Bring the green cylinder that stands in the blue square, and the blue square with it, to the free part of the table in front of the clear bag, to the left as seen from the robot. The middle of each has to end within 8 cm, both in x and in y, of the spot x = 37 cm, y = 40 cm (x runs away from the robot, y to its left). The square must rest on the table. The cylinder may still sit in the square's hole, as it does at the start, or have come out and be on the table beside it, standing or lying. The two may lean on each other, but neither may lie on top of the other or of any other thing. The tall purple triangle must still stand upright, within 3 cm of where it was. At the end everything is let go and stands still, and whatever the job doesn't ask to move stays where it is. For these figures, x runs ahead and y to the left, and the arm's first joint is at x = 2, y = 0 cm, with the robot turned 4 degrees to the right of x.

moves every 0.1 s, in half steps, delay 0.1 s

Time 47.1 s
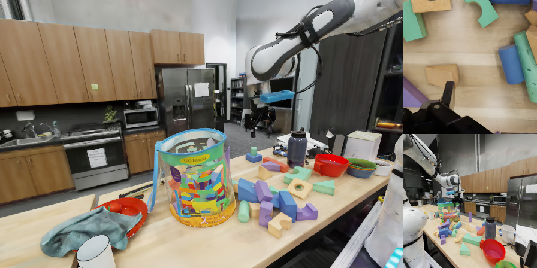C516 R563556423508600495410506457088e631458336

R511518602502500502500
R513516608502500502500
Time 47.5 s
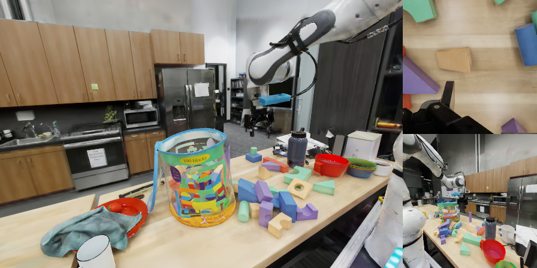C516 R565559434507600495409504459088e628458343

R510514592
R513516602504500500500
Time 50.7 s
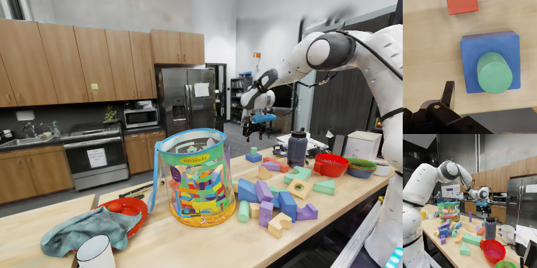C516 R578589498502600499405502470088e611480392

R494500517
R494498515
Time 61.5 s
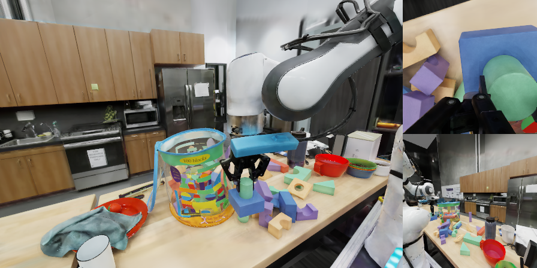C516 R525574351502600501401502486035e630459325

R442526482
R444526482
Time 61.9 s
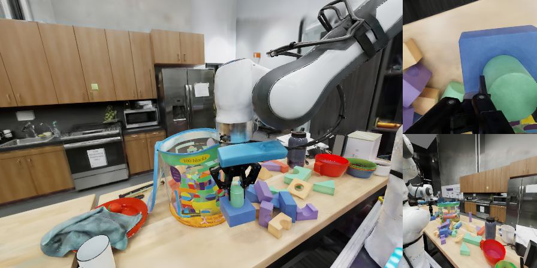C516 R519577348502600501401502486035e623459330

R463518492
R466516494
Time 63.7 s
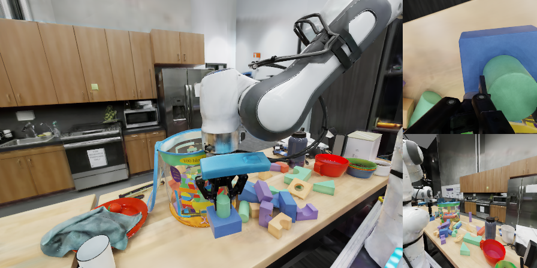C516 R511581346501600500401501487035e616460336

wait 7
R487510493
R471518485
R454538475
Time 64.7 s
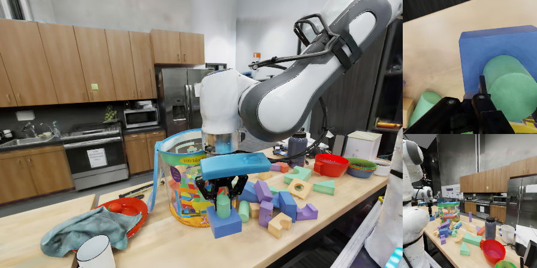C516 R511581345500600501401500486035e615460336

R439552467
R433570465494500499490
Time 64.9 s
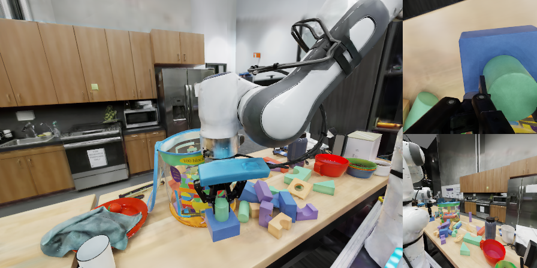C516 R508584344500600504401500486035e612460339

R435578467492502499490
R447568472492502499490
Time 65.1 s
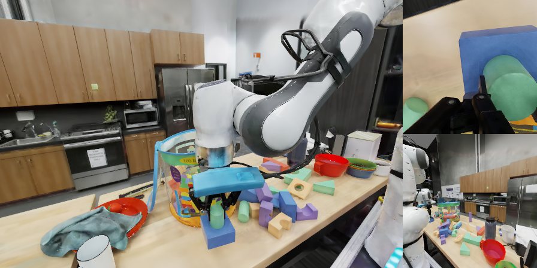C516 R505589342499600503401500486035e607462344

R458564477492502497490
R467556486494502497490
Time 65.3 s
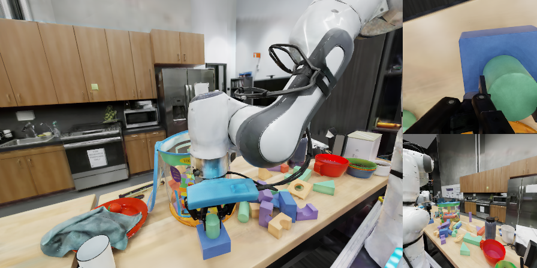C516 R502595340500600501401500486035e601465349

R473550491
R477538493
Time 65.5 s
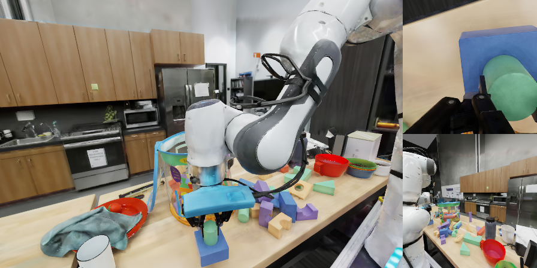C516 R501598339500600501401500486035e598466351

R482534496
R484528498
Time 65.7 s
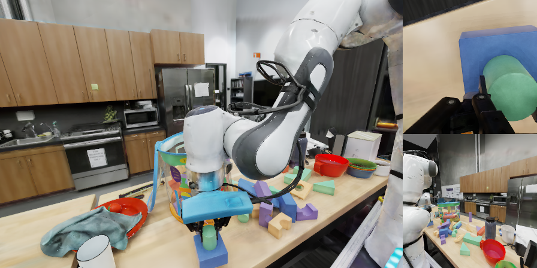C516 R500601339500600500401500486035e596467353

R486526501
R488526501
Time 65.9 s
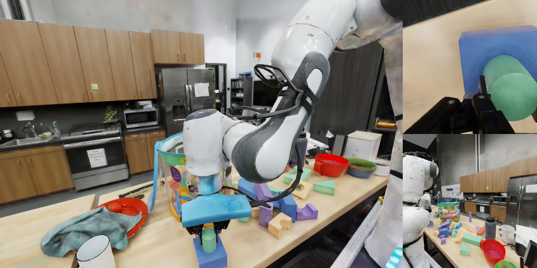C516 R500602339500600500401500486035e595468354

R488522503
R488522503
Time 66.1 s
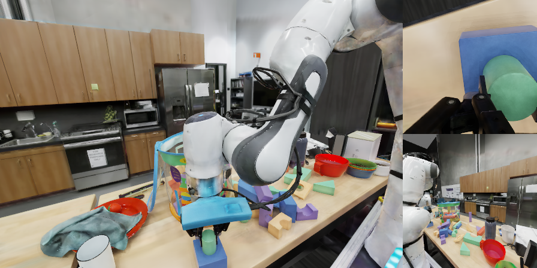C516 R500604339500600500401500486035e594469354

R488522503
R488520503
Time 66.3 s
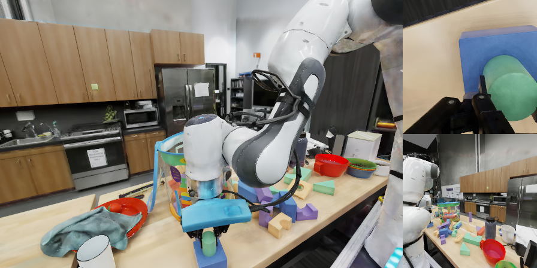C516 R500605339500600500401500486035e593469355

R488514501
R490510501
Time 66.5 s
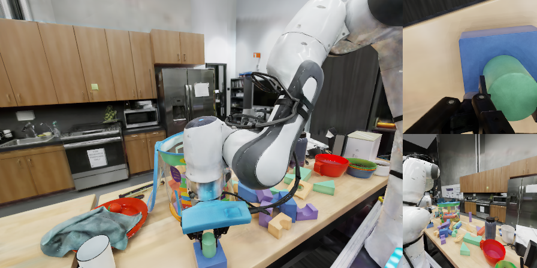C516 R500606339500600500401500486035e593470355

R490506503
R490506503
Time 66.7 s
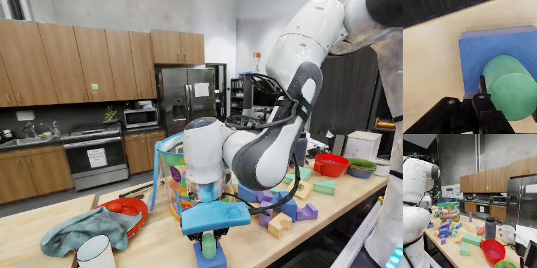C516 R500606338500600500401500486035e592470355

R490504503
R490504503
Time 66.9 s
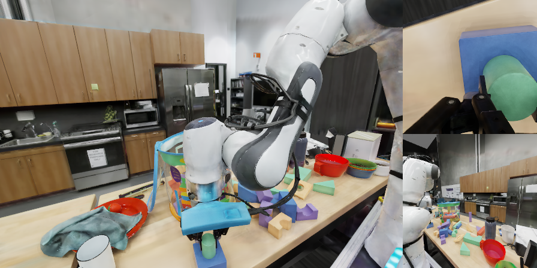C516 R499606339500600500401500486035e592470355

R494504501
hold
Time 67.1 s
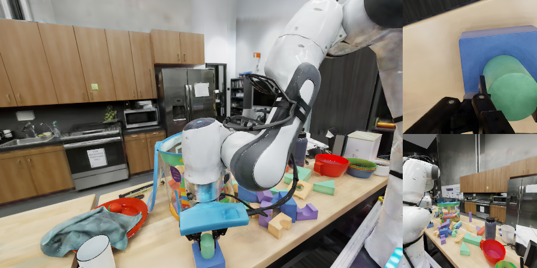C516 R499606339500600500401500486035e591470355

hold
hold
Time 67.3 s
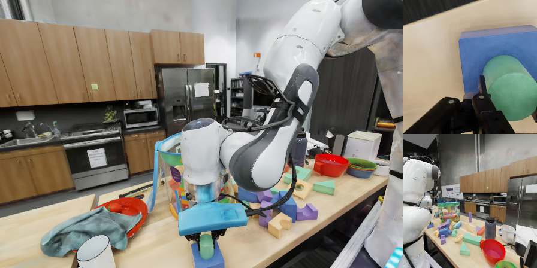C516 R498606339500600500401500486035e591470355

hold
R502500500500500500527
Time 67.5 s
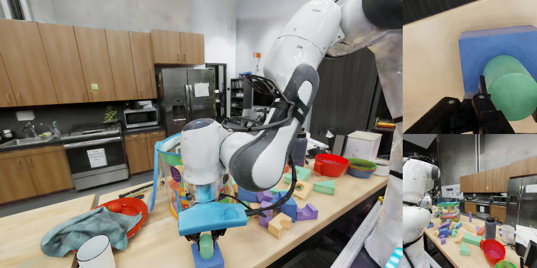C516 R498606339500600500401500487035e591471355

R502500500500500500527
R502500500500500500527
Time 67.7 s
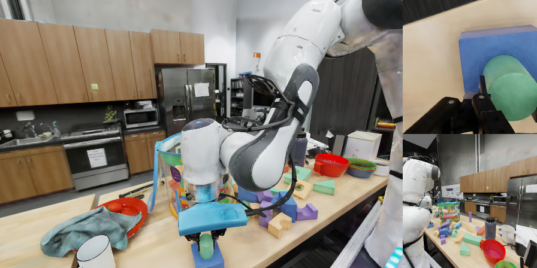C516 R498607339500600500401500487043e591471356

R502500500500500500519
R502500500500500500510
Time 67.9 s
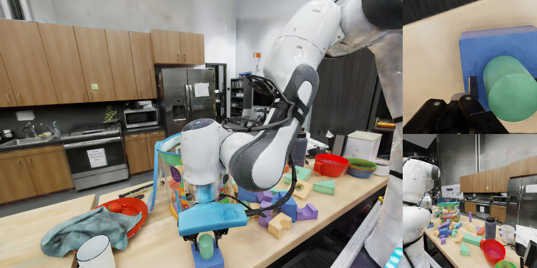C516 R498607339500600500401500487061e591471356

hold
hold
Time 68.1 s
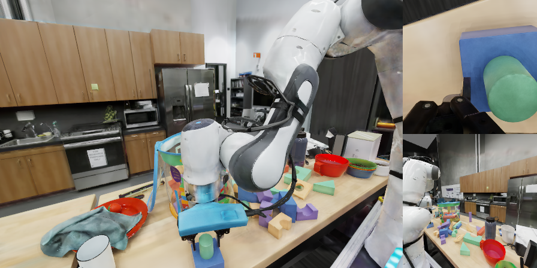C516 R498607339500600500401500487062e591471356

hold
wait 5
R502482500500500500526
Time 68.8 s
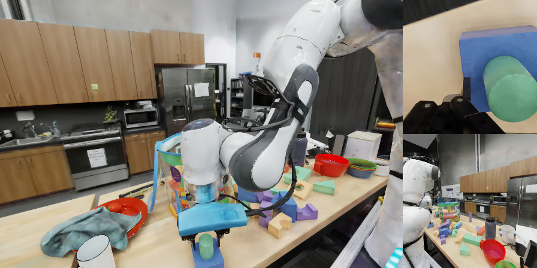C516 R498607339500600500401500487064e591471356

R502466500500500500526
R504436500500500500523
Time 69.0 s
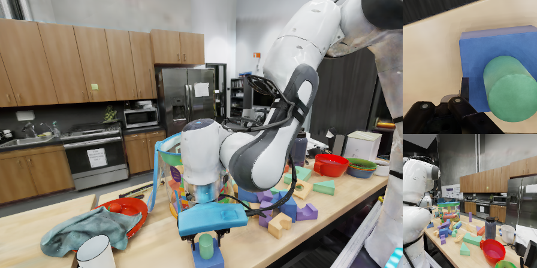C516 R498606339500600500401500487074e591470355

R506410497500500500514
R511390493500498498505
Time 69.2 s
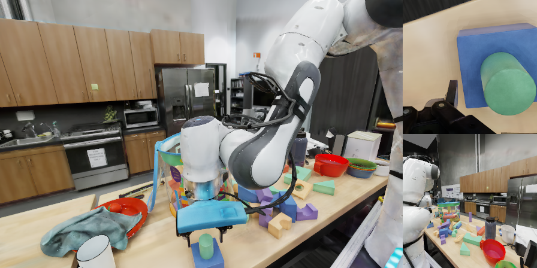C516 R498602339499600500401499488088e593469354

R515380492
R519392492
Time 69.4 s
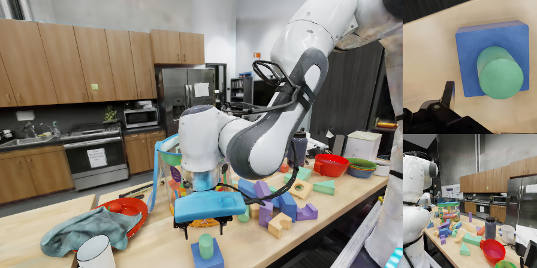C516 R497593338499600501401499488088e599466350

R521406492
R521438494
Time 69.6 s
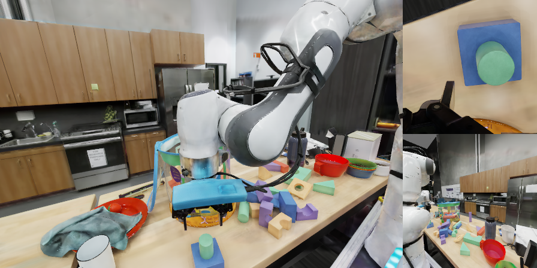C516 R498587338499600502401499488088e602464347

R517464496496496498500
R515482496494496497500
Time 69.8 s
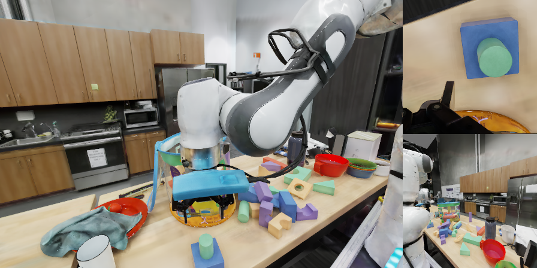C516 R498584338498600503401499488088e604463345

R513492495494496495500
R513496495494496495500
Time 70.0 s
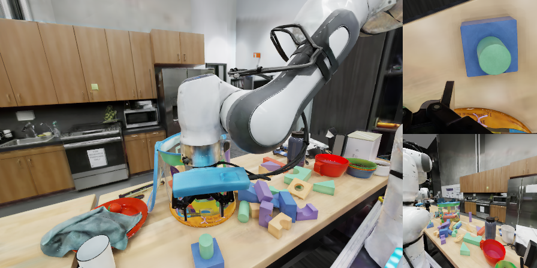C516 R498583338498600502401499488088e605463345

R513494495494496495500
R509494495496496498500
